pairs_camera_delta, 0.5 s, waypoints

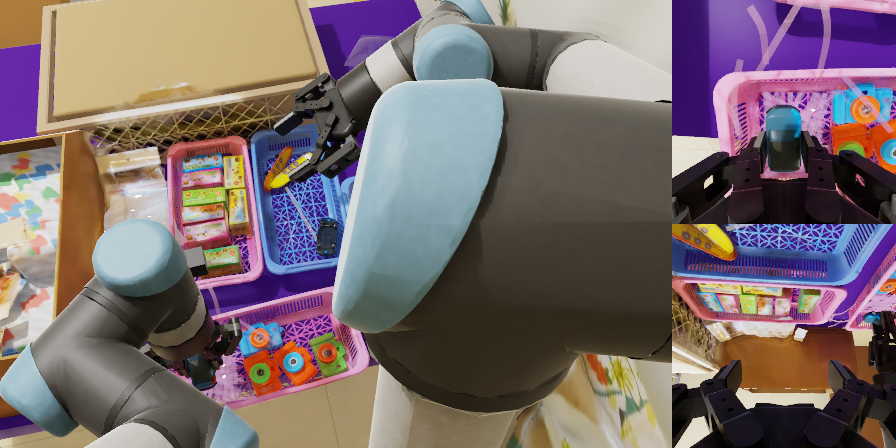R -63 -99 802, -79 49 37, 27 81 -52, 77. L -180 183 782, 0 54 84, 96 -23 15, 30. Camera 806, 0 -54 -84

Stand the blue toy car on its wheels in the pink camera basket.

R: position x=+0 y=+0 z=+0 rotation rx=+0.1 ry=+0.0 rz=+0.0 grip=+1 | L: position x=+0 y=+7 z=+10 grip=-15
